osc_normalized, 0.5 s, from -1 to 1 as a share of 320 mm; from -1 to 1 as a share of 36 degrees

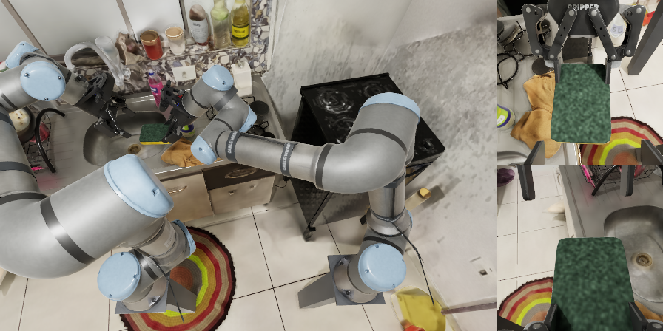R 448 282 319, -1 66 -75, 100 0 -1, 65. L 436 375 372, 2 -53 -85, -100 -4 1, 87. Camera -128 30 1039, 52 -3 -85, -3 -100 2

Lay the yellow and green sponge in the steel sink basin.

[0.003, -0.001, 0.000, -0.002, 0.002, -0.004, 0.44, 0.000, 0.000, 0.000, 0.000, 0.000, 0.000, -1.00]
